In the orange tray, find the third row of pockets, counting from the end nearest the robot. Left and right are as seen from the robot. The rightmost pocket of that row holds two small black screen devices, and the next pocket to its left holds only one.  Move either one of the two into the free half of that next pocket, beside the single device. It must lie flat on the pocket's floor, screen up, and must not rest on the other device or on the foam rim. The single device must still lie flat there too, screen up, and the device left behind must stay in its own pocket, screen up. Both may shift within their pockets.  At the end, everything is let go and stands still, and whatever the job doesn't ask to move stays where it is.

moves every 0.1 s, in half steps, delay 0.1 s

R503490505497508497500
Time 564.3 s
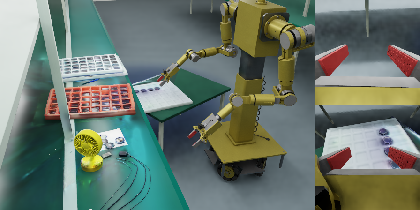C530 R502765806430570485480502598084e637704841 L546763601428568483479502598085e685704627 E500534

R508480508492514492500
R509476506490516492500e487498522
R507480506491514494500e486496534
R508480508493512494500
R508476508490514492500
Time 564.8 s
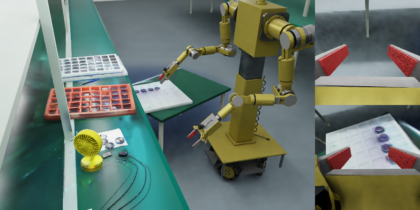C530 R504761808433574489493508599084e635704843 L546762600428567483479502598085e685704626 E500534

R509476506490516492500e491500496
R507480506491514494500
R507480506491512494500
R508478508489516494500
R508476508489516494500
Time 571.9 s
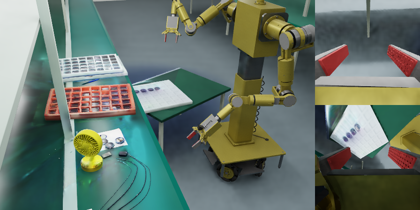C530 R526690835489593464596500472084e564659819 L545762597428567482478502597085e684704625 E500534

B518507512
B518507511
B518508511
B518508511
B518508511
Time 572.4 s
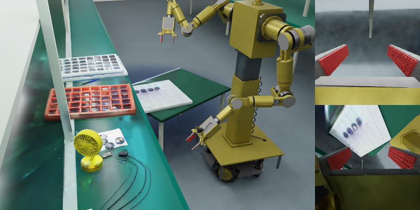C530 R519690828490593464597500475084e556659813 L544762591429567480475502597085e682704622 E500534

B518507512
B517507512
B517507511
B517507511
B518507511
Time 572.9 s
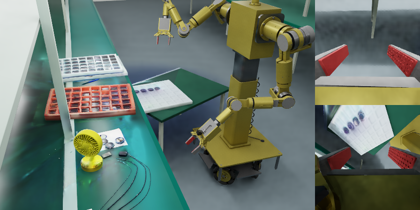C530 R511690820491593464597500477084e549659807 L543762584429567479473502596085e680704619 E500534

B518507511
B518508511
B518508511
B518508512
B518507512
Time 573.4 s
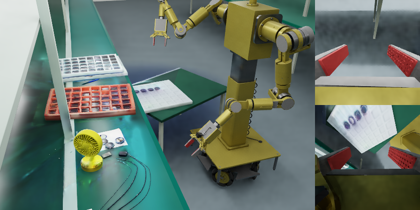C530 R504690813492593463598500480084e542659801 L541762578430567477470502595085e678704616 E500534

B518507511
B518507511
B518507511
B518507511
B518507511
